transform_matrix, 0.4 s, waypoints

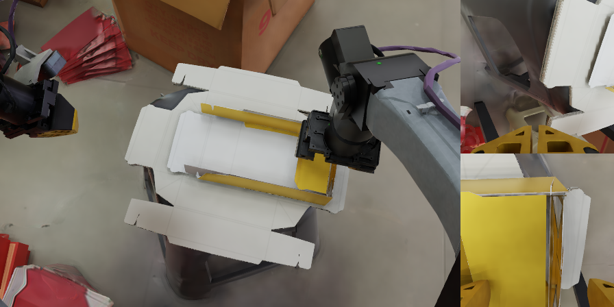R 358 -127 69, 3 0 -100, -12 -99 -1, 59. L 361 288 86, 4 -51 -86, 12 -85 51, 0. Camera 118 7 700, 34 4 -94, 10 -99 0
right matrix: 0.992 -0.123 0.028 0.358 -0.123 -0.992 0.005 -0.127 0.027 -0.008 -1.000 0.069; gripper: 0.059
left matrix: 0.992 0.115 0.041 0.361 0.120 -0.854 -0.507 0.288 -0.023 0.508 -0.861 0.086; gripper: 0.000

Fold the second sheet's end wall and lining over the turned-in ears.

right matrix: 0.992 -0.123 -0.012 0.354 -0.123 -0.992 -0.007 -0.127 -0.011 0.008 -1.000 0.032; gripper: 0.060
